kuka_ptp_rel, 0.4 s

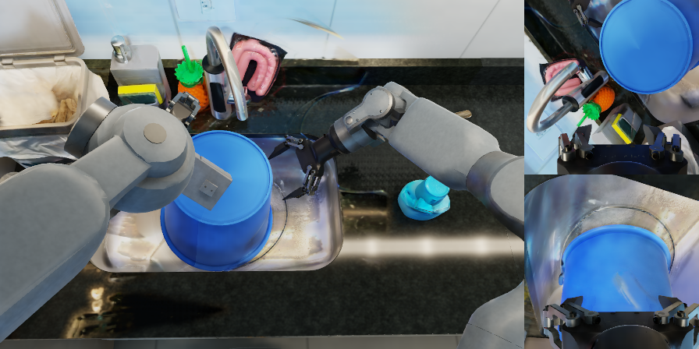R joints -135 -62 68 66 -101 -23 64, 518 -58 163, -21 73 -66, -96 -30 -2, 102. L joints 65 79 -60 -112 -55 15 44, 490 117 450, 60 10 -80, -68 59 -44, 73. Camera 153 -15 1019, 40 -1 -92, -1 -100 1

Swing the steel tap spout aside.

R: PTP_REL {A1 -0.92, A2 0.99, A3 2.34, A4 0.00, A5 -1.87, A6 1.24, A7 0.30}
R: GRIP(103.1)
L: PTP_REL {A1 3.25, A2 1.44, A3 -6.13, A4 0.96, A5 11.86, A6 -3.29, A7 2.97}
L: GRIP(66.7)
